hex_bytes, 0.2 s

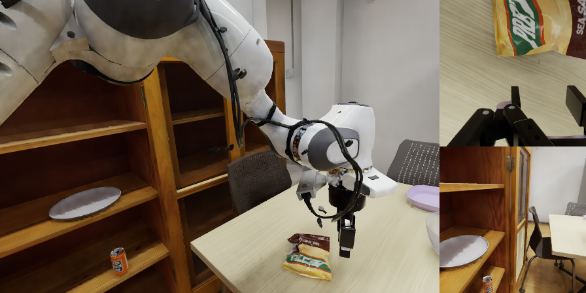R 269 391 458, -1 100 0, 43 1 90, 51. Camera 466, -2 23 97, 100 10 0

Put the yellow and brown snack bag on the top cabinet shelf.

8038008068008008006D4
